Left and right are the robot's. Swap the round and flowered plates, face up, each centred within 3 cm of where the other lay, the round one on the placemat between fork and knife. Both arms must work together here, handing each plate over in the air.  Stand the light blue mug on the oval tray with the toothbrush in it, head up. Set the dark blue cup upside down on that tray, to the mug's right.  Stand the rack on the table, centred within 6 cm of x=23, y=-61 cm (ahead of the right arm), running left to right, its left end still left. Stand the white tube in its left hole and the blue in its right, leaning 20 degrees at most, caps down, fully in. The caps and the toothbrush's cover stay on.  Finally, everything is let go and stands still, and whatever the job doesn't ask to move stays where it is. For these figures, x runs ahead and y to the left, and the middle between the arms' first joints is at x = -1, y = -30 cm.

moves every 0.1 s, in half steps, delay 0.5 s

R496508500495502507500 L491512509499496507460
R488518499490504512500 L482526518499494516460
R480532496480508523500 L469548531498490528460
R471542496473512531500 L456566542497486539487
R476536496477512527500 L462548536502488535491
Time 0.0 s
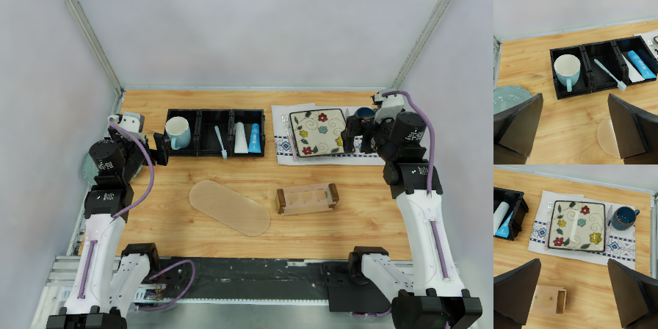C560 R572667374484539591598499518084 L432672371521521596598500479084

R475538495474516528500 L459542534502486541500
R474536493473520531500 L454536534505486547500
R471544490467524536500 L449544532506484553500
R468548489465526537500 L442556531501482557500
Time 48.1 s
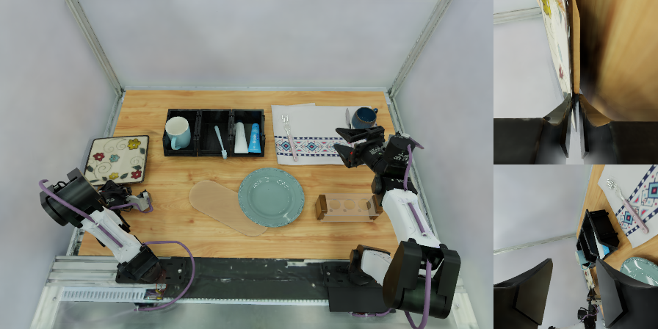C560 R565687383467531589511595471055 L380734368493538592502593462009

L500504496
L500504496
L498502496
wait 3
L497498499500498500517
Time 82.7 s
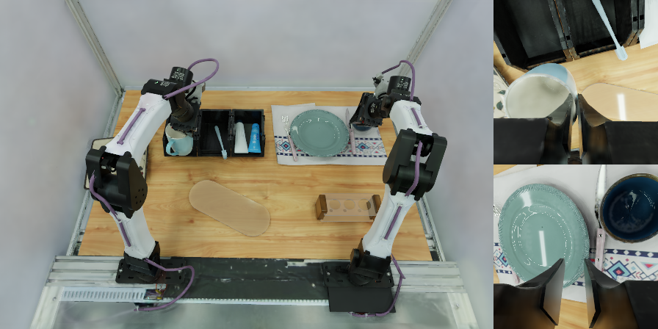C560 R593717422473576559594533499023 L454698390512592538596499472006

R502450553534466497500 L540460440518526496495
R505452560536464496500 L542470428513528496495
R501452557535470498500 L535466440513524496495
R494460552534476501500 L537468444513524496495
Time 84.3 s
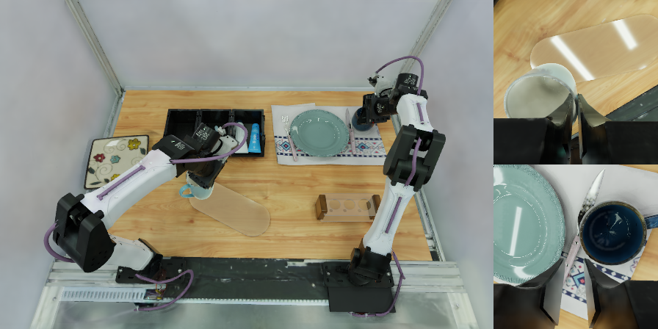C560 R600721425466578553593521529023 L470708350527592528575498434006

R496470529517498503500 L516490519516500492495
R498474523512500501500 L515492517514500493495
R502480517508502498500 L512492514513500494495
R503486510 L513490513513500494495
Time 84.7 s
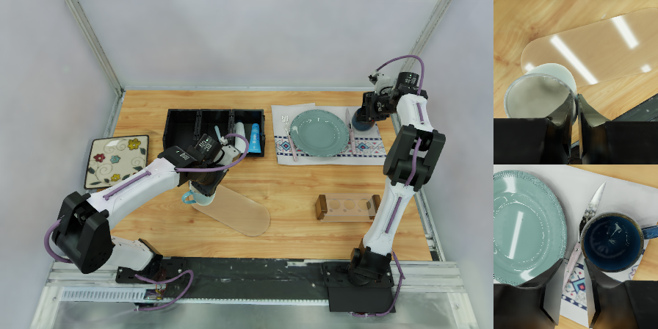C560 R599719428462573557592522533023 L471715350528591529575498434006

R503492505 L513492513513500494495
R500496500 L512496514511500495495
L510496511509500496495
L509496509508498498495
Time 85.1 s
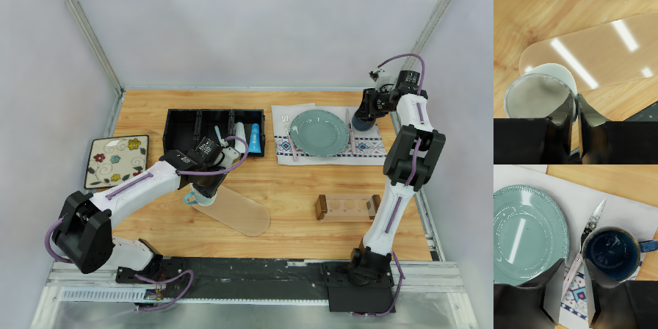C560 R598716431460569561591522535023 L471717351529591531575498434006

R504498498 L505496506506498499495
R504496498 L504496504506500499495
R504498498 L504496504
L504496504
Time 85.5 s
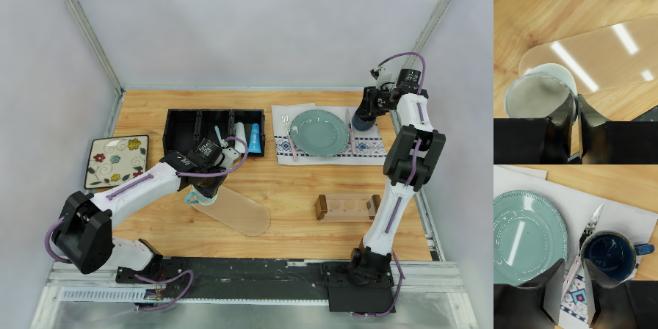C560 R598716432461568562591521535023 L472718352531589533575498434006

L504496504
L504496503
L502494504
L502494504
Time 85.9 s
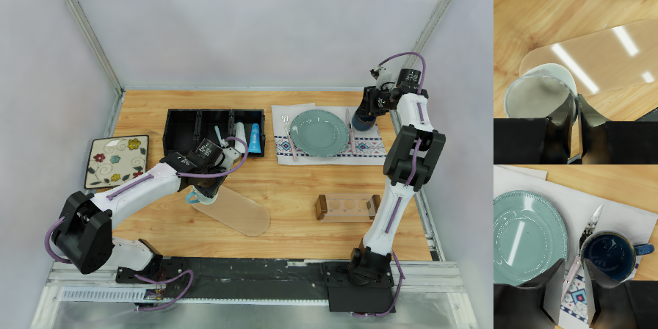C560 R598715432461568562591521535023 L472718352531589533575499434006

L501494502
L501496502
L501494502
L501494502
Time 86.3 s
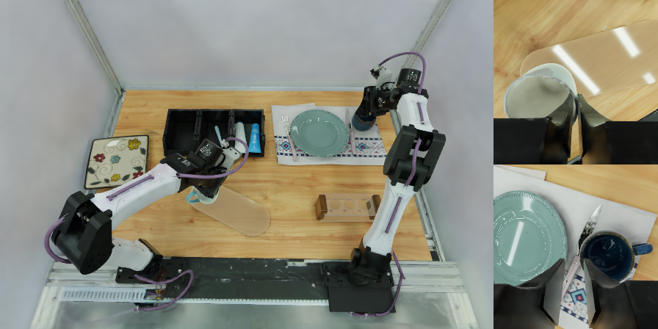C560 R599716432461568562592520535023 L473718352531589534575500433006

L501496502
L501494502
L501494502
L501496502
L501496502
L501496502
L501496502
L501496502
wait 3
R500516504 L501498502500500500519
R500534509 L501498502500500500519
R499550512 L501498502500500500517
R499564516
R497574517 L496480493
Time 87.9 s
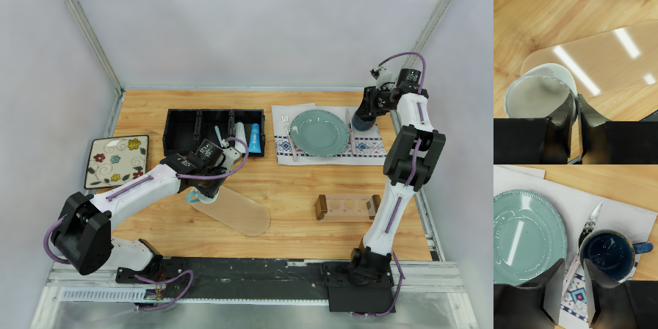C560 R599716432462569562592521534023 L473718352531588535575500434006

R495578518 L495456489
R491588518 L499434489499496498516
R489598514493500504500 L500424487503492496516
R489590510491500504500 L515446490509484491512
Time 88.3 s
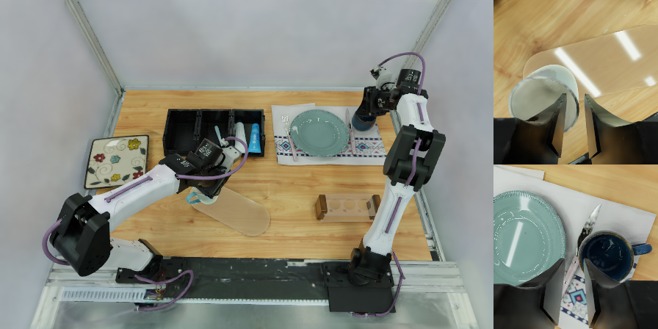C560 R599717433462568563592520535023 L473717353532587537575501434024

R492576506491502504500 L528468497513476487500
R495562503493502504500 L540482505517470480500
R494558501493502504500 L548482516523464473500
R494558501493502504500 L549480518523462466500
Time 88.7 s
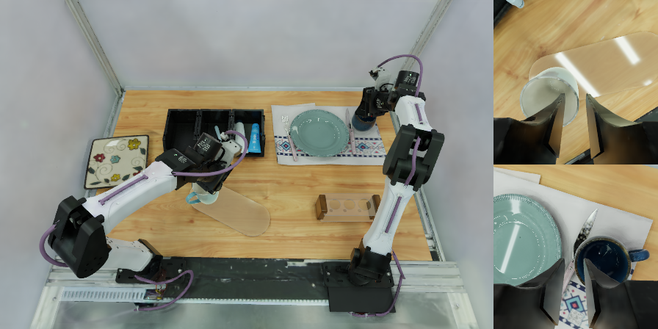C560 R599720435462566565592518536023 L475707354535584541575501434039

R493556499491502504500 L549476518523462462500
R493552499492500502477 L548468516522462458500
R495540498492500502477 L550464515521464456500
R498520496496500500486 L546460513519464453500
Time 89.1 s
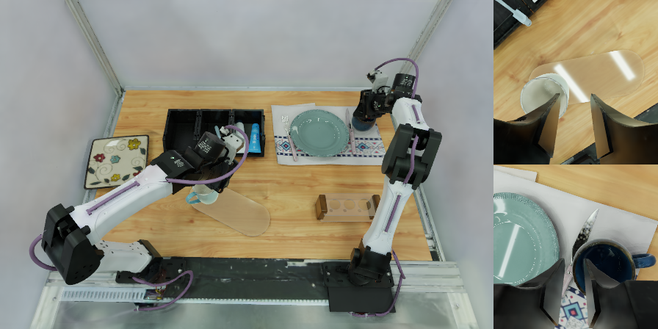C560 R599722436462566565592518536023 L481700354538577552581500441039

R499514498498500501493 L543460510516466452500
R499492498497500499493 L538458506515468448500
R498472496497500499493 L535456503512470447500
R497442490 L531456500510472448500
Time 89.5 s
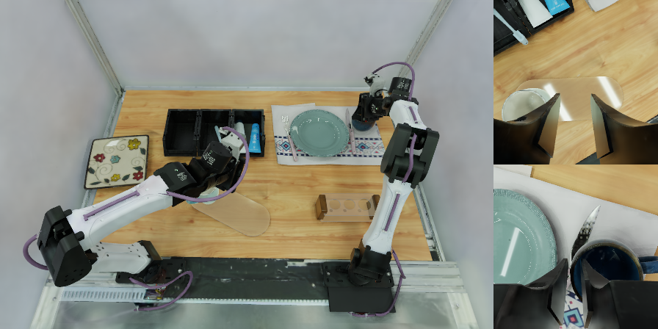C560 R598727436462567563592520535008 L489694355543562566587490452039

R496414482 L528458497508474449500
R497410481 L518470500505478460500
R481388480501500506493 L514474497503480461500
R466366481502502513493 L512472496502480459500
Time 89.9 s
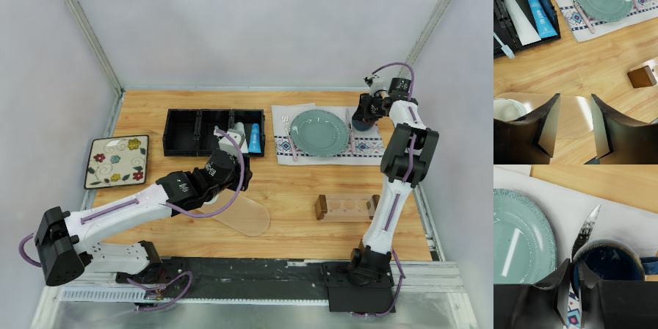C560 R598727436462568563592520534008 L497687354547546575588473461039

R464362482504504513493 L511480495501484466500
R443356484503506523493 L510478493500484464500
R452360493511504517493 L504490498499486476500
R437356495510506524493 L504490494499486471500
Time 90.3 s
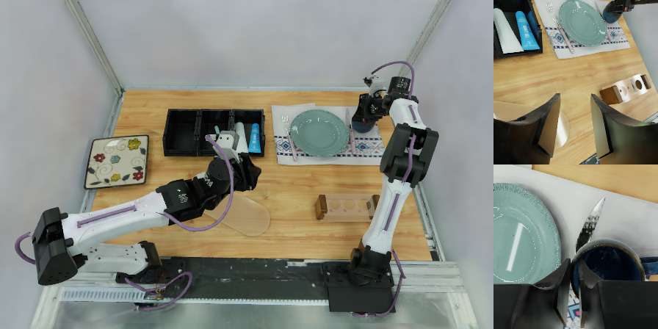C560 R597727433461571559592523533008 L501680353549532581583455467039

R451362500515502522493 L501500497499490480500
R448364499515500522493 L499502498498492483500
R427364492510500529493 L500496496497490477500
R434370492511498526493 L499500494498492483500
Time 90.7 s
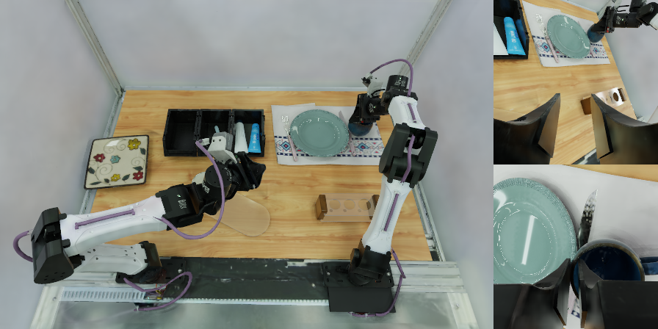C560 R592725429459574553591533526008 L504674351549522584576441471039

R417368485506502535493 L503496487497492475500
R429374486506500530493 L501500493497492481500
R421374479500504536493 L499502494497492479500
R411372473495506540493 L497502495497494481500
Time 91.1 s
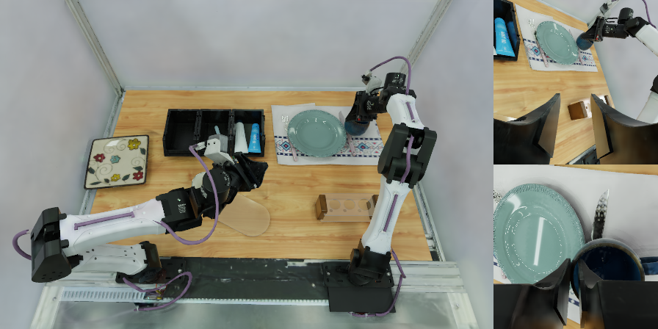C560 R588722429457573553590539520008 L505671350548516586570433474039

R428378475500504536493 L496510497496494488500
R440384478503502530493 L497512499496496493500
R438378475502502530493 L500518500
R427372469496506538493 L500522500
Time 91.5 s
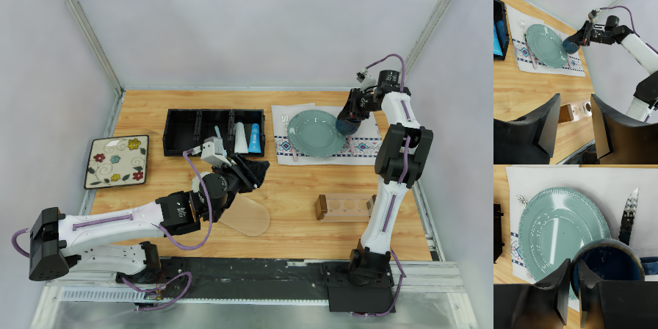C560 R579718428451571550586549515008 L506667348548511587562425475039

R437374471499504534493 L500524500
R418368465493504539493 L500524500
R413364463490504543493 L500524500
R432374467494504537493 L500520500
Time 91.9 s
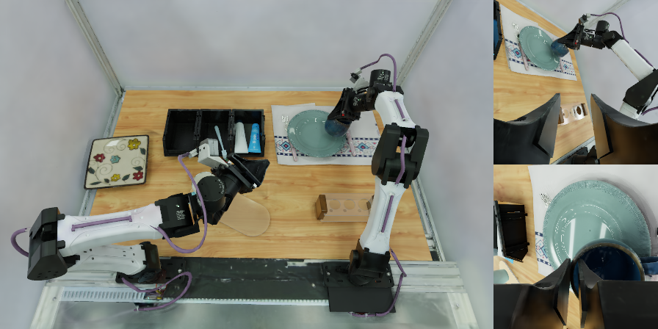C560 R570716426445569546580560506008 L505665348547508588557421477039

R452380470501500529493 L502512499
R447378466495502531493 L502508499
R435372459487504537493 L503504501
R440376460492502533493 L501506502
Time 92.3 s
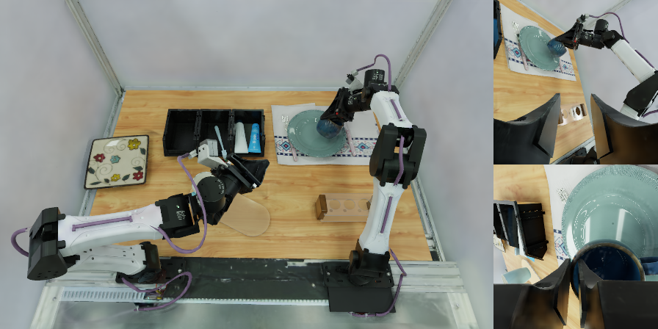C560 R561712423439567543572569495008 L505666348547508588557421478039

R449380465499498530493 L501504502
R445376460494498532493
R439372452485502538493
R422364442475504544493
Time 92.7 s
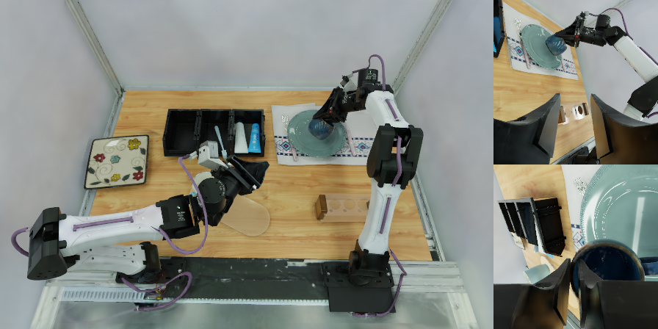C560 R555710420435565539565574485008 L505667347547509588557421478039

R434370448483502537493
R429362446479500539493
R433364442476502541493
R450374449482502536493
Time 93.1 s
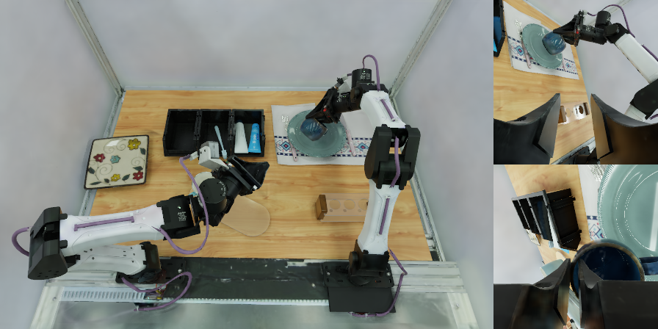C560 R548707418430563535558578476008 L505668347546509588558421478039

R445372442477502538493
R439366441472500538493
R452372448479500535493
R446370440474498537493
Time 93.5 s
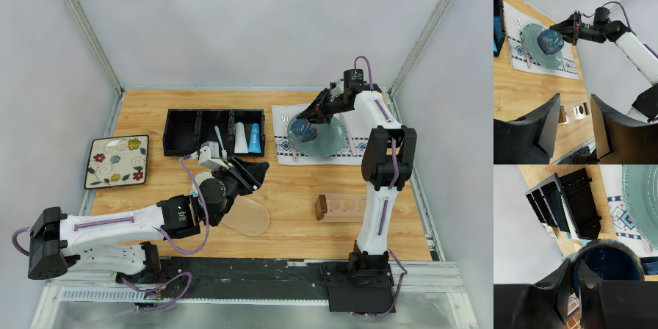C560 R539702413425559529548579462008 L505668347546509588558421478039

R446366435469500537493
R458374443477500534493
R453370436471498537493
R451368433465498537493
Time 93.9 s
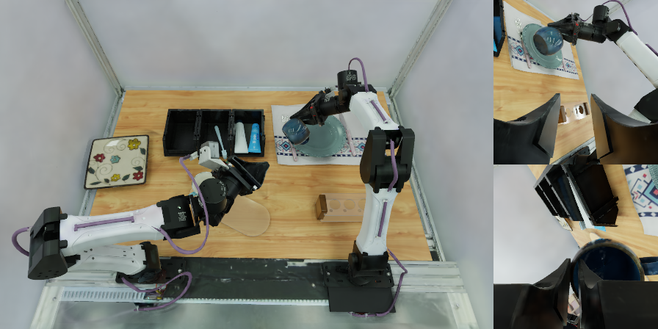C560 R532699409421557523539576448008 L505668347546509588558421478039

R448366425457498539493
R458374434468498534493
R459372431464498536493
R461370430461498535493
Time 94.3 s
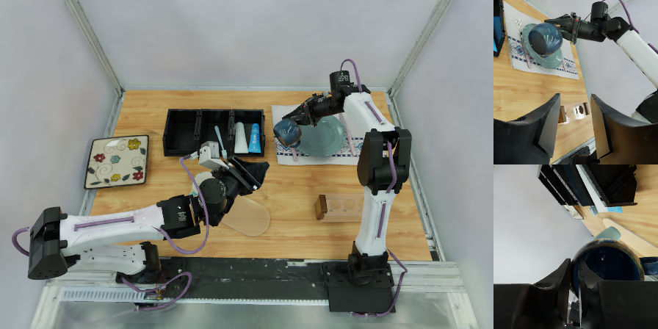C560 R525695405417554517532570437008 L505668347546509588558421478039

R459366426453498536493
R466374436467496532493
R466372432462494532493
R471374432460494531493
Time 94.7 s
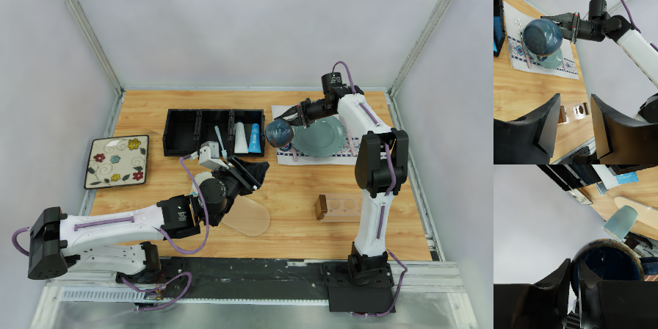C560 R518691400414550510526559424008 L505668347546509588558421478039

R471376427455494531493
R476378429460494531493
R481380434463494529493
R488382439469494527493
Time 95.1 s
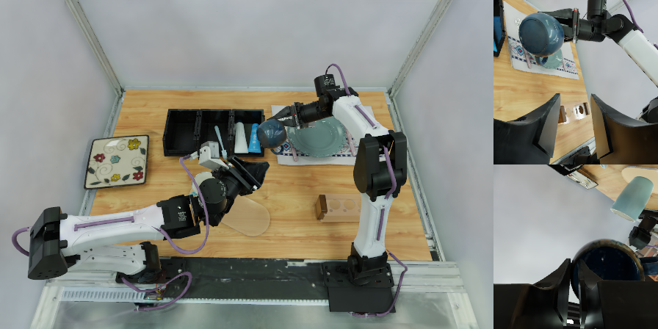C560 R512687395411546503521545413008 L505668347546509588558421478039

R490386444473494527493
R492390444475494526493
R495392445479492526493
R496390446481492525493
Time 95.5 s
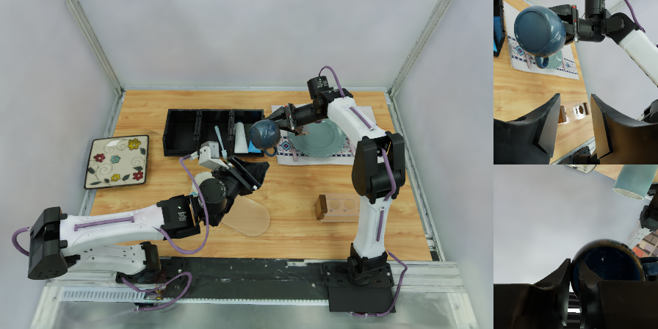C560 R507684390409542495518529406008 L505668347546509588558421478039

R495390449482492527493
R497390448481492525493
R500392451486492525493
R505394455493492526493
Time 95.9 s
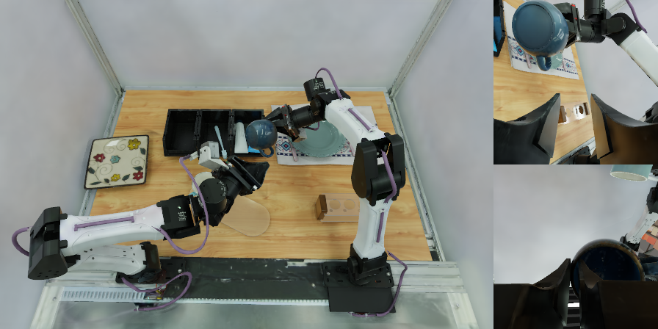C560 R505682388409540492516517403008 L505668347546509588558421478039

R506398459496492524493
R509400460498492523493
R507400461501492524493
R507400461501492524493
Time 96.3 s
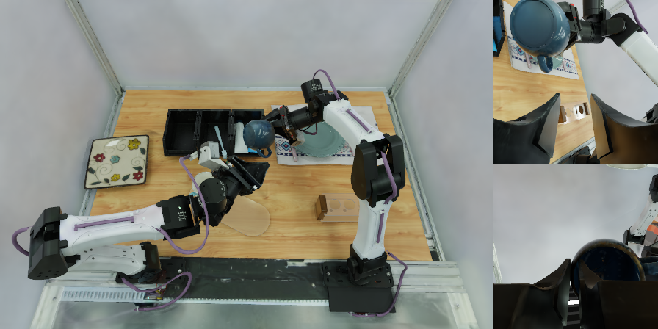C560 R503681386408538489516509402008 L505668347546509588558421478039

R508404462501492524493
R506420468499492521493
R505448478498494514493
R502476490496496511493
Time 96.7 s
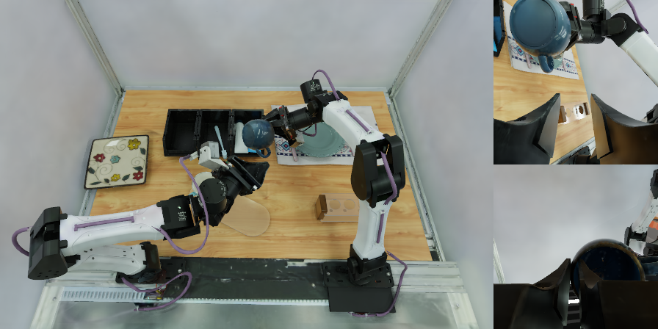C560 R503680386408537488516507401008 L505668347546509588558421478039

R501492502498498505493
R500496504
R500500504
R498502505
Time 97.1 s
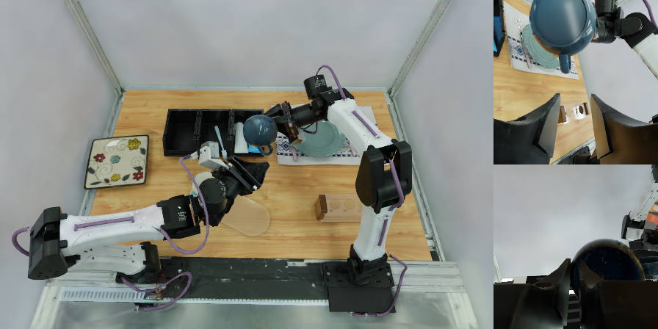C560 R504669381406530486517510402008 L505668347546509588558421478039

R498504505
R498504505
R500504504
R500506504
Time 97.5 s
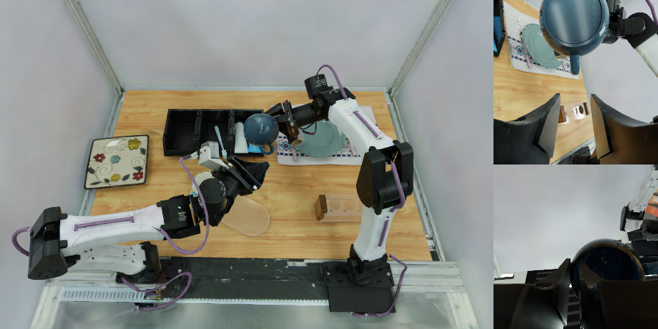C560 R504667380405527485518508402008 L505668347546509588558421478039

R500506504
R499508503
R499508503
R499508503
R499508503
